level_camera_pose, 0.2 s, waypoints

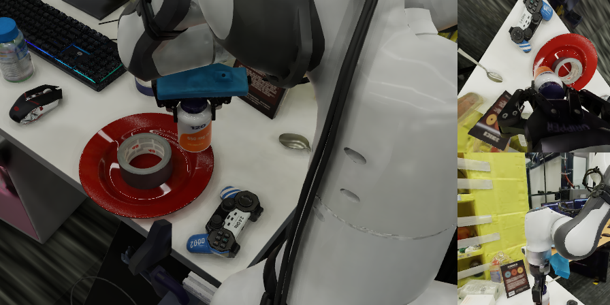R -53 736 690, -2 100 1, -99 -1 -10, 63. Camera 875, 1 77 63, 100 -1 0
R487684422498600501401499490063

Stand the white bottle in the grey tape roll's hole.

R477686421500600500401500485023
